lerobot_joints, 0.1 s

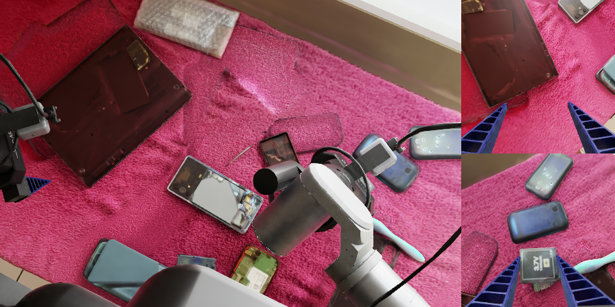R joints -46 -21 59 -90 -8 93 6, 417 -112 37, 51 -28 -81, -48 -88 0, 53. L joints -48 114 -97 -125 104 8 130, 215 368 111, 30 -30 -90, -70 -71 0, 89. Camera 136 -9 1121, 21 10 -97, 44 -90 0
{"right_j1.pos": -45.8, "right_j2.pos": -20.9, "right_j3.pos": 58.6, "right_j4.pos": -90.5, "right_j5.pos": -7.7, "right_j6.pos": 92.5, "right_j7.pos": 6.0, "right_grip.pos": 52, "left_j1.pos": -48.1, "left_j2.pos": 113.8, "left_j3.pos": -97.2, "left_j4.pos": -125.2, "left_j5.pos": 103.5, "left_j6.pos": 8.1, "left_j7.pos": 130.4, "left_grip.pos": 86}

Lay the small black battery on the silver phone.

{"right_j1.pos": -46.3, "right_j2.pos": -21.5, "right_j3.pos": 57.8, "right_j4.pos": -92.3, "right_j5.pos": -8.2, "right_j6.pos": 94.2, "right_j7.pos": 5.7, "right_grip.pos": 36, "left_j1.pos": -48.1, "left_j2.pos": 113.8, "left_j3.pos": -97.2, "left_j4.pos": -125.2, "left_j5.pos": 103.5, "left_j6.pos": 8.1, "left_j7.pos": 130.4, "left_grip.pos": 86}
